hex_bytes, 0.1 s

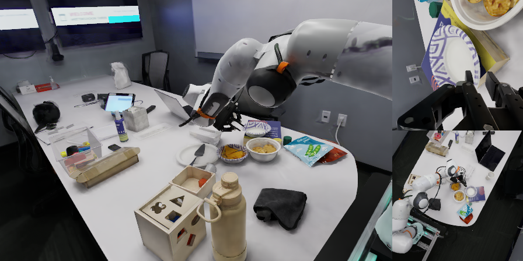R 175 481 1016, 71 66 24, -64 75 -19, 24. Camera 592, -4 43 90, 100 9 0

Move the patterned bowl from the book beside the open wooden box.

800800800800800800B83
